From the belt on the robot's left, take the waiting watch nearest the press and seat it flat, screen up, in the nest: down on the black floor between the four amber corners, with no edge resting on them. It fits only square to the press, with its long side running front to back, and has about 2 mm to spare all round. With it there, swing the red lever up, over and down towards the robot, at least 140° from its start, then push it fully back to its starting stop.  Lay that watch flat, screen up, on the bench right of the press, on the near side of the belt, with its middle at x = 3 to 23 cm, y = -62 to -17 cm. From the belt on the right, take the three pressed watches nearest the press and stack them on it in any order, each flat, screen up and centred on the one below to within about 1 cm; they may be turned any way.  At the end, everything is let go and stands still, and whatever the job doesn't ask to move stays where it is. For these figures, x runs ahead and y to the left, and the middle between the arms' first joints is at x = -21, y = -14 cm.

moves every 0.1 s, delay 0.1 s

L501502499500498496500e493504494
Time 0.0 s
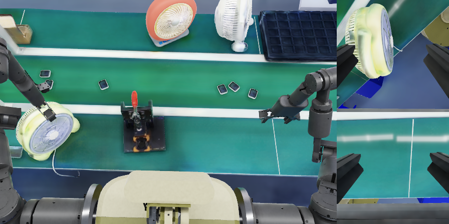C567 R613774355501600502600499498079e636738312 L401731347500600493569495428079e362698329

L502506500501491486500e473512478
L501504503505485476500e455517458
L495493509510482473500e447516443
L487481516513481477500e452507438
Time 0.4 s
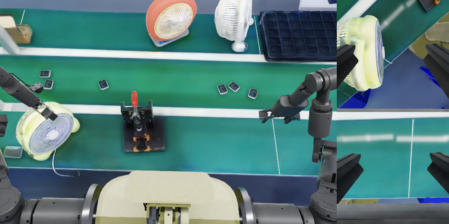C567 R613774355501600502600499498079e636738312 L402731348532595503576477439079e349702316

L483475517514484484500e463499445
L486481511510490492500e478496464
L492493504504495498500e492498485
L496499501
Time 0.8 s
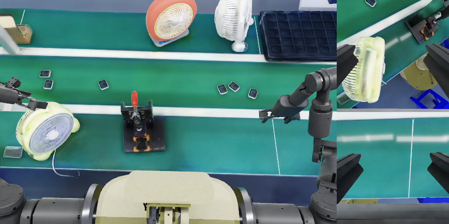C567 R613774355501600502600499498079e636738312 L398723353544587522580472447079e337703300

L498500500
L498500500
L498500500
L498500500
hold
L498501500499499499500e498499497
L497503499498497498500e494498489
L495506497497494496500e489495478
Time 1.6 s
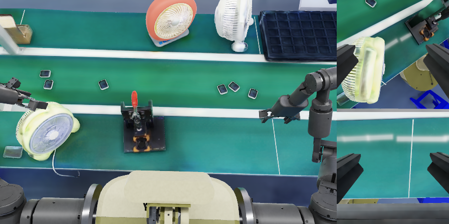C567 R613774355501600502600499498079e636738312 L398724353545587522581471448079e335703297

L492508497496491494500e486491469
L490508498494488494500e484483463
L489507501494486495500e485472461
L489506504495485496500e488463461
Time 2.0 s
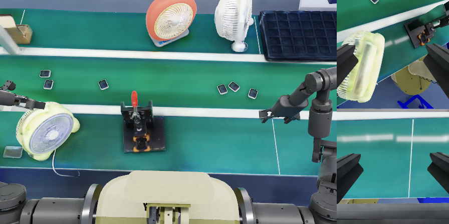C567 R613774355501600502600499498079e636738312 L395727353549584523584461463079e330697285

L491505508495485497500e494453466
L494505514496486499500e500444476
L499506519496488501500e508439489
L507510523496490502500e515435502
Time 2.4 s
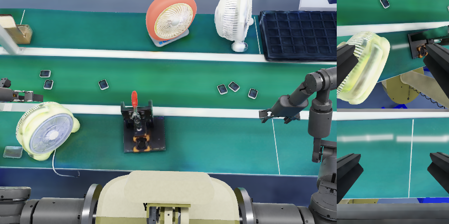C567 R613774355501600502600499498079e636738312 L392728359546584529589456487079e329674273

L513511527498492503500e522439514
L521516527498494503500e527447525
L528521526498496503500e531455534
L532524523498499503500e533465538
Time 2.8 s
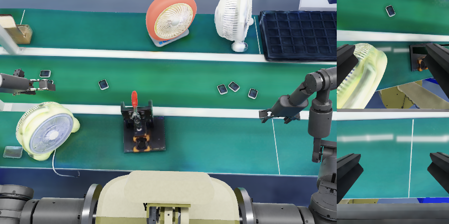C567 R613774355501600502600499498079e636738312 L399733370540586531591459496079e337653279

L534526518e531475538
L531525513498501501500e527484533
L524520508e521491526
L514513503e513495515
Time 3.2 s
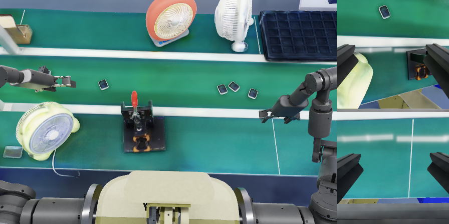C567 R613774355501600502600499498079e636738312 L413744377538588529592461498079e350642293

L505505501e505499506
hold
hold
hold
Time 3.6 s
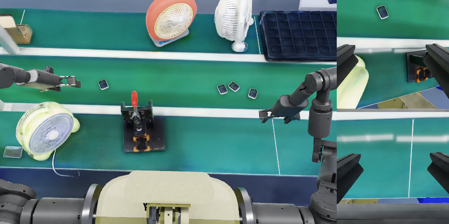C567 R613774355501600502600499498079e636738312 L415745378538588529592461498079e353641296

hold
L497503503499498501500e503500505
L487512513497494505500e512498515
L477523525495491509500e525497530
L473532534494488513500e537500542
L476539540494486516500e547508551
